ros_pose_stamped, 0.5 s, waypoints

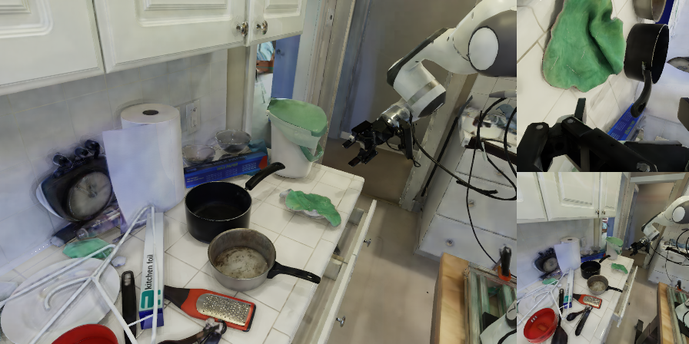R 478 -337 160, 47 70 -53, 27 46 84, 88. Camera 320 565 602, 39 -76 -52, -86 -50 8
pose: {position: {x: 0.4778, y: -0.3371, z: 0.1605}, orientation: {x: 0.240, y: 0.842, z: 0.459, w: 0.151}}
gripper: {position: 0.0877}

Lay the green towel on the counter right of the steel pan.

pose: {position: {x: 0.4684, y: -0.3291, z: 0.1574}, orientation: {x: 0.241, y: 0.845, z: 0.459, w: 0.132}}
gripper: {position: 0.0876}
